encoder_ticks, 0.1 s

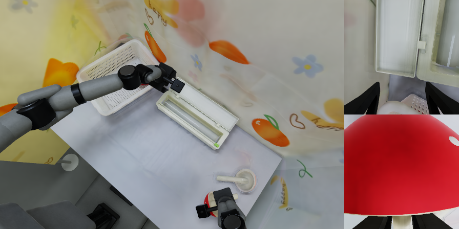R joints -60 69 -81 -79 -48 -29 -34, 385 -435 61, 15 -14 -98, 61 79 -2, 21. L joints -53 7 -44 -59 -22 27 -58, 644 21 146, 33 -26 -91, -94 -4 -33, 54. Camera 347 -201 897, 24 17 -96, 58 -82 0
1365,2835,1127,1147,1507,1724,1665,21,1439,2131,1546,1373,1803,2354,1392,54

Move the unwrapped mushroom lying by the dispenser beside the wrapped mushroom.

1396,2814,1137,1174,1497,1737,1691,0,1439,2131,1546,1373,1803,2354,1392,55
